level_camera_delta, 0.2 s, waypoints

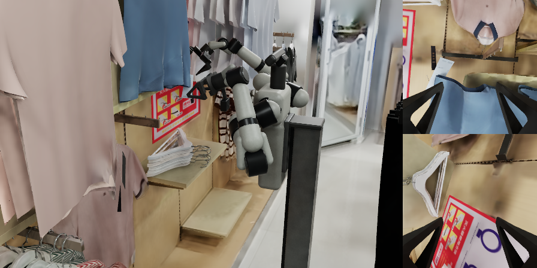R -52 423 2106, -70 71 -7, -71 -71 -6, 89. L -24 408 1583, -82 43 37, -38 8 -92, 89. Camera 929, 0 34 94, 100 0 0

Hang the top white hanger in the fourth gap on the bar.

R480520490489505493500 L500500500500500500499
